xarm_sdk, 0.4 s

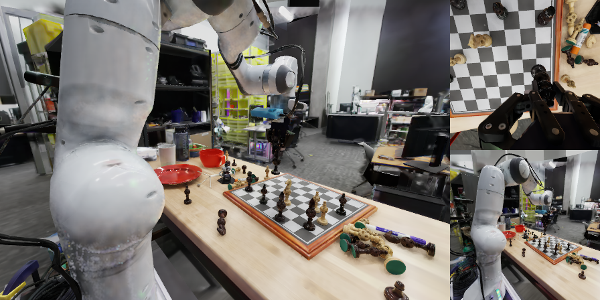R 602 105 163, -2 2 -100, 23 97 2, 27. Camera -33 -309 361, 64 73 -25, 75 -66 -1
arm.set_servo_cartesian([602.2, 104.9, 163.2, 179.0, -1.5, 166.8])
arm.set_gripper_position(275)

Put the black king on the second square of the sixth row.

arm.set_servo_cartesian([629.6, 91.5, 141.1, 180.1, -0.4, 167.8])
arm.set_gripper_position(0)
